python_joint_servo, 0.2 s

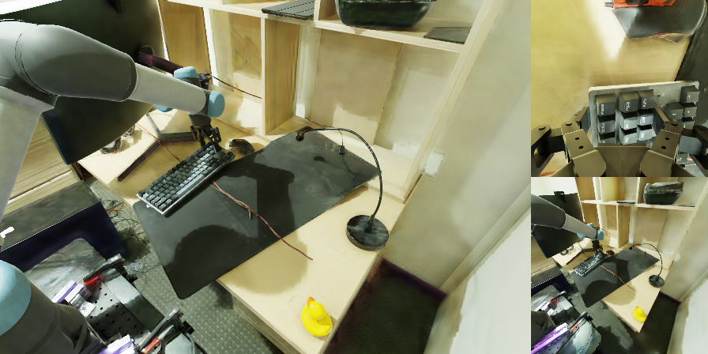R joints -167 -42 76 -120 -103 12, 694 240 44, 0 -23 -97, 2 -97 23, 66. Camera 106 -467 668, 61 45 -65, 60 -80 0
arm.servo_j([-2.917, -0.741, 1.318, -2.094, -1.791, 0.214])
arm.gripper.move(0.066)

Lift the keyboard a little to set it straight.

arm.servo_j([-2.916, -0.745, 1.317, -2.094, -1.791, 0.214])
arm.gripper.move(0.026)
